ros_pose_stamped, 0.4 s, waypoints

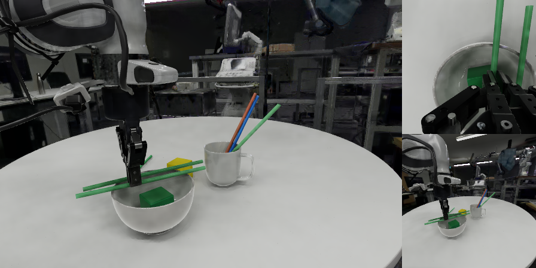R 372 -159 102, -3 -1 -100, 60 80 -2, 7. Camera 57 -455 300, 86 43 -28, 44 -90 -4
pose: {position: {x: 0.3719, y: -0.1589, z: 0.1017}, orientation: {x: -0.319, y: -0.948, z: 0.009, w: 0.013}}
gripper: {position: 0.0075}

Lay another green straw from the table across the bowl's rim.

pose: {position: {x: 0.3828, y: -0.1611, z: 0.1006}, orientation: {x: -0.311, y: -0.950, z: -0.001, w: 0.003}}
gripper: {position: 0.0078}
